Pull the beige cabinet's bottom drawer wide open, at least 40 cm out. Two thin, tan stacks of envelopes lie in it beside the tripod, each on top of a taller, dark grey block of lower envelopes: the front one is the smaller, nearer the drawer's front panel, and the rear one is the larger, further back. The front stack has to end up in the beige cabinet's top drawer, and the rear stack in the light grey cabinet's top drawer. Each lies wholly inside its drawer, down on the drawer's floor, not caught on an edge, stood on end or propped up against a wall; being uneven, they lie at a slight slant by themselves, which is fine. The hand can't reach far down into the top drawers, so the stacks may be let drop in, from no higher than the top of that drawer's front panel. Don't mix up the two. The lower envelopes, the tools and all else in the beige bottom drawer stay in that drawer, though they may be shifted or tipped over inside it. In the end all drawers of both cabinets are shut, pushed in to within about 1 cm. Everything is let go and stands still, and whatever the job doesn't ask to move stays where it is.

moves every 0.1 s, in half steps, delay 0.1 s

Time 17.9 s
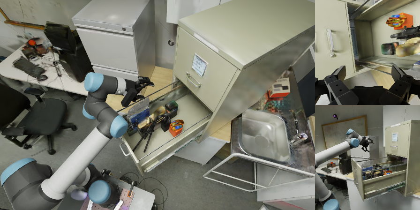C555 R498654383570559539446580475085

R680454526510482480500
R651462508505486480500
R616470497503490483500
R571482494502494489500
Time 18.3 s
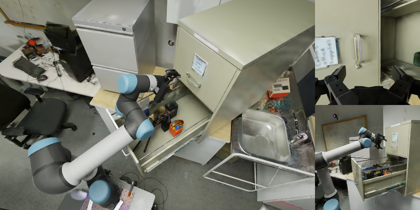C555 R527647386573549548459587474085

R533490496
R508496498
hold
hold
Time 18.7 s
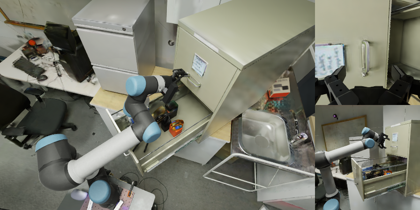C555 R531646386573547550461588474085

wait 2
R507506504
R511516509
R513522510
R513524510
R514526511
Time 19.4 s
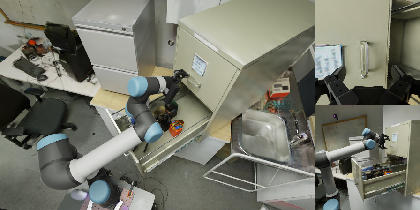C555 R533649387573547550461588474085

R513524513
R513526513
R515528514
R513528513
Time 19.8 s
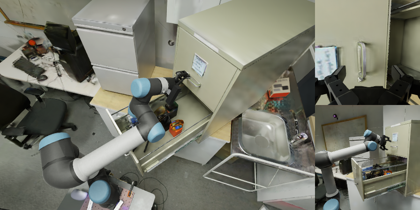C555 R536653389573547550461588474085

R513526513
R514526515
R513526513
R514526515
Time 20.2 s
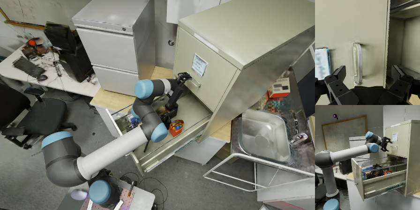C555 R538657391573547550461588474085

R515526514
R517526515
R515524514
R517524515
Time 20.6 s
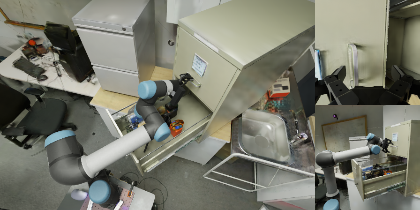C555 R542661393573547550461588474085

R515522514
R512518512
R508516510
R505512508
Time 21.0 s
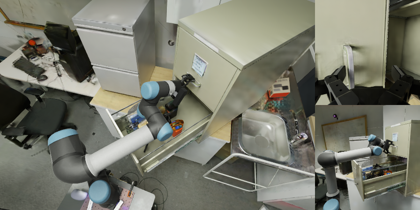C555 R544663394573547550461588474085

R501510505
R498506503
R498506503
R495504501
R492504498
R487504495
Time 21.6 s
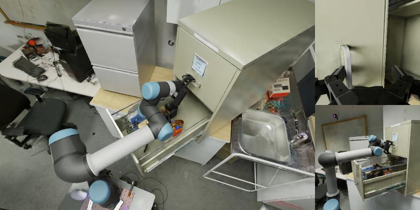C555 R543664394573547550461588474085

R486502492
R481500489
R479500488
R474500485
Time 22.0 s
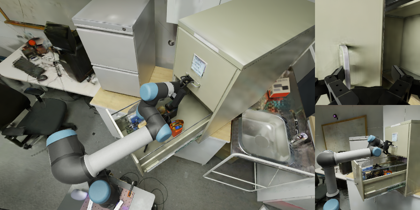C555 R541664393573547550461588474085

R474500485
R472500481
R470500480
R468502479
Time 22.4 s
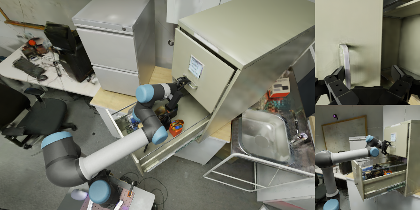C555 R537664390573547550461588474085

R470502480
R470502480
R470502480
R470504480
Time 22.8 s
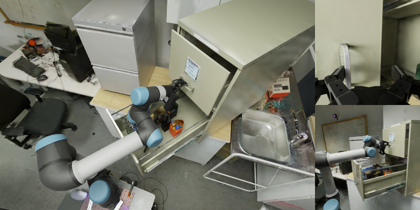C555 R531664386573547550461589474085

R470504480
R470504480
R470504480
R470504480
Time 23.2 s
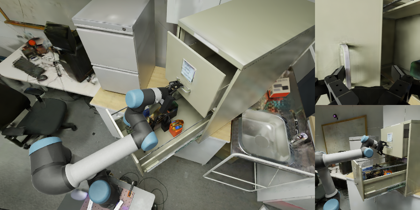C555 R527664383573546550461589474085

R470504480
R470504480
R470504480
R470504480
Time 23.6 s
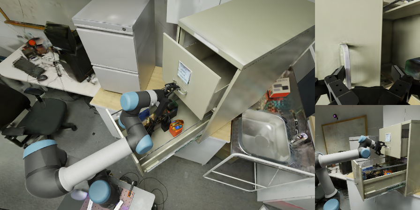C555 R522664380573546550461589474085

R470504480
R472504481
R472504481
R470504480
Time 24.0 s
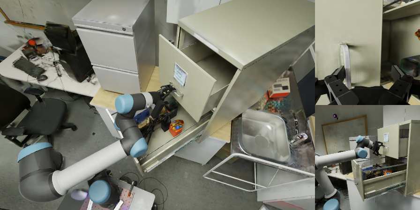C555 R517664377573546550461589474085

R470504480
R470504480
R470504480
R470504480
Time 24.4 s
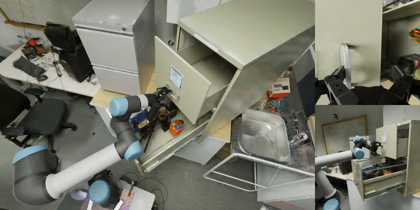C555 R512664373573546550461589474085

R470504480
R470504480
R470504480
R470504480
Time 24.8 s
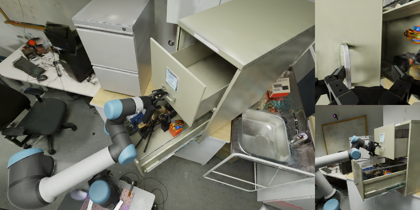C555 R507664370573547550461589474085

R472504481
R471504478
R471504478
R470504480
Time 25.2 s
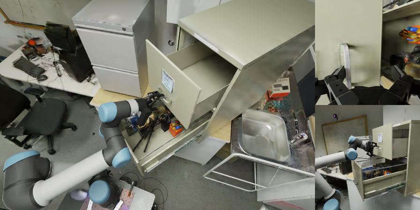C555 R502664366573546550461589474085

R472504481
R472504481
R470506480
R470506480
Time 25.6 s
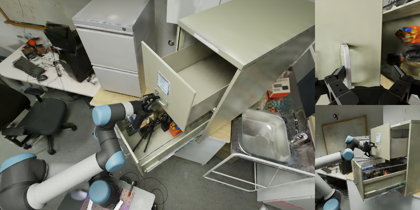C555 R497664363573546550461589474085

R470506480
R468486479
R468468476
R459448478493492500495
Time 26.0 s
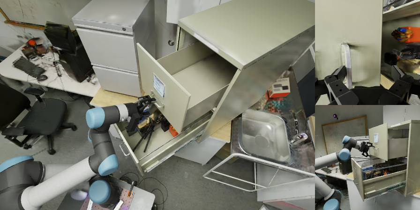C555 R491661359573547550461588474085

R454442480486486501495
R452444487478478501489
R457452493475474499493
R459458499473470498487
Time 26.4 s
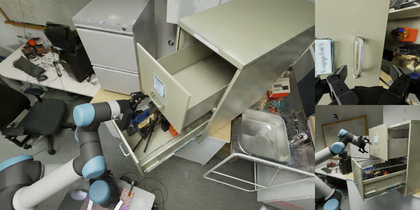C555 R483651357567553552465584459074

R462458498472470500493
R466462498476474502489
R472468500478478501495
R484482500488488500495
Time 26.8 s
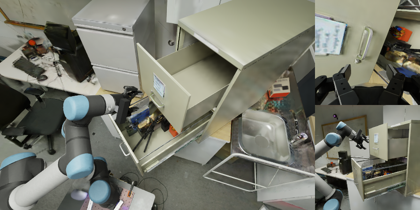C555 R477644357557562554473576441062

R494494499496496500500
R500500500
hold
hold
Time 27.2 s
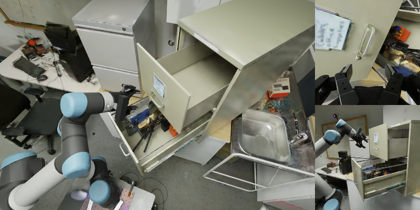C555 R476644357556563554475575439062

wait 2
R502506501497498501500
R506524506488492500500
R510550511478482498500
R513578517466474498500
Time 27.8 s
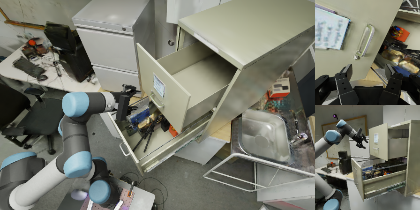C555 R477647358554566552478571433062

R514600523458466500500
R511618528450458503500
R504630528447450503500
R496636526444444504500
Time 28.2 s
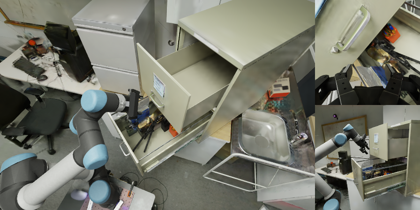C555 R479667362542580543498548412062

R488636523444442504500
R483632520446440505500
R477622514450440505500
R476608509455444506500
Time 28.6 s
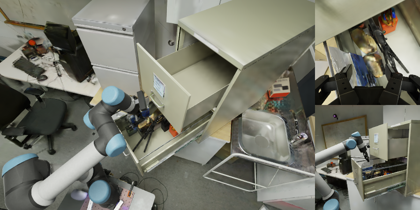C555 R477690366527593526532517407062

R477590507462452505500
R481568505472462504500
R487542502484476504500
R493520500492490502500
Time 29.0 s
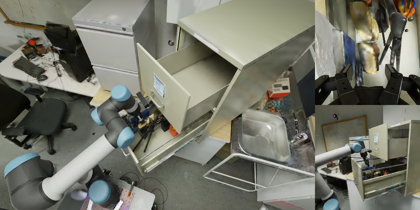C555 R473703366519597513554501416062

R497508501
R497504501
R497504501
hold
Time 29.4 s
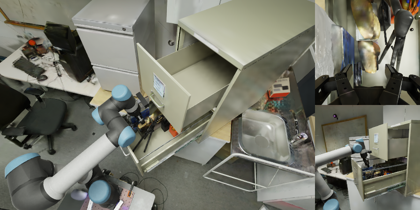C555 R473704366519597512555500416062

hold
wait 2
R501512498502498504500
R505524496503498507500
R506528494505500508500
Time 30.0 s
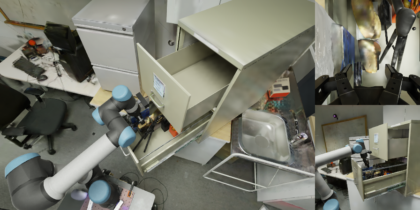C555 R473706366517598513556502417062

R505528496
R504526498
R503526499
R503524499
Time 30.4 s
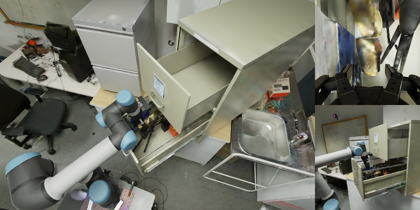C555 R474712366515598514555504417062

R503522499
R503518499
R503516499
R503510499
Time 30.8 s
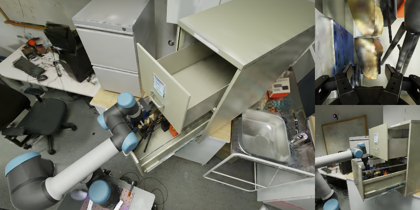C555 R474716366515598514555504417062

R503508499
R503508499
R503512499
R503510499
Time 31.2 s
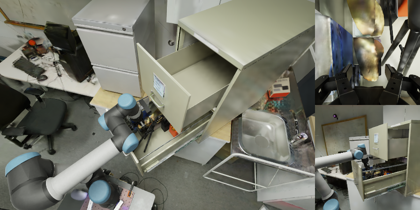C555 R474718366515598514555504417062

R501508498
R501506498
R501506498
R503506499
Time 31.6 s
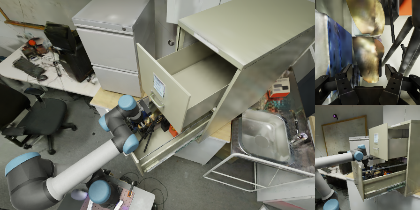C555 R474720366515598514555504417062

R503504499
R503504499
R503504499
R501504498
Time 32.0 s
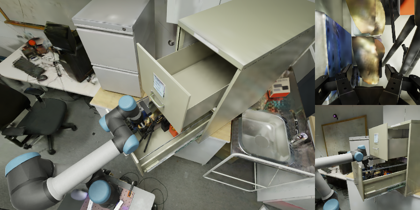C555 R474722366515598514555504417062

R501502498
R503502499
R503502499
R503502499
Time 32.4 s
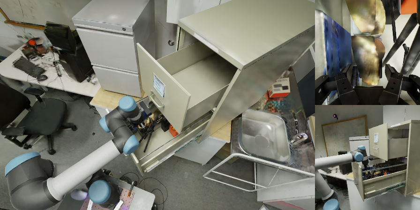C555 R474723366515598514555504417062

R501504498
R503504499
R503504499
R503502499
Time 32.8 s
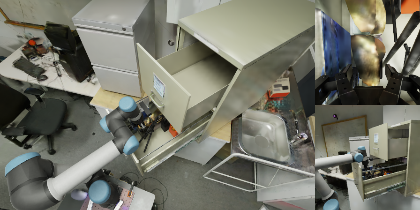C555 R474724366515598514555504417062

R503504499
R503502499500500500460
R503500499500500500460
R501498498502500501460
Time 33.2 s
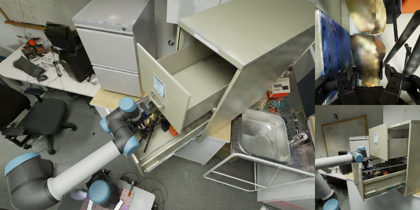C555 R474724366514598514555504417044

R503498499502500501460
R503498499500500500460
R503498499500500500460
R501498498500500500460
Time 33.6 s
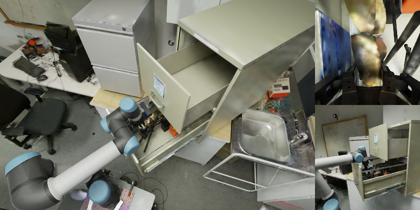C555 R474724366514598514555504417041

hold
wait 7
R500496500
R499492502
R499486502
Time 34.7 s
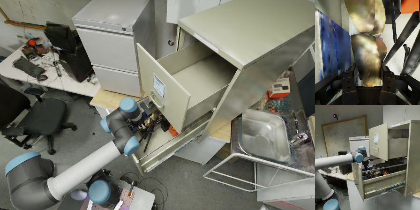C555 R474723366514598514555504417041

R499484502
R500480500
R500476500
R498468499
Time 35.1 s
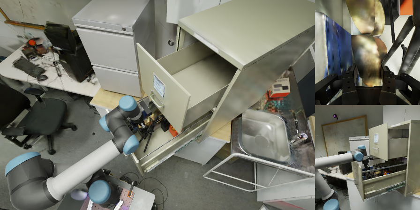C555 R474720366514598514556504417041

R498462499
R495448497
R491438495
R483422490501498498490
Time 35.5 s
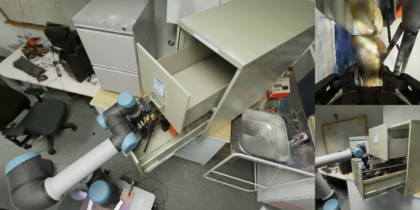C555 R473711365514598514556504417041

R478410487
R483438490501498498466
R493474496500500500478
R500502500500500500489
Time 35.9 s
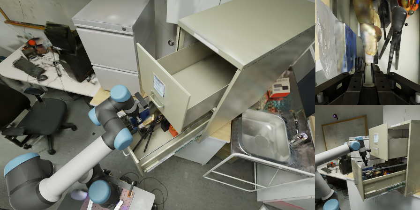C555 R471699364515598515556504417001

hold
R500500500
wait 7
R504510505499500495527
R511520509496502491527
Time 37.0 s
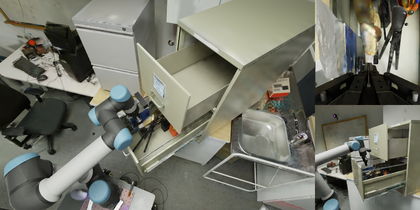C555 R471700364515598515556504417001

R513526510496502488527
R513526510497502489539
R512528512497502489528
R512528512496502491524
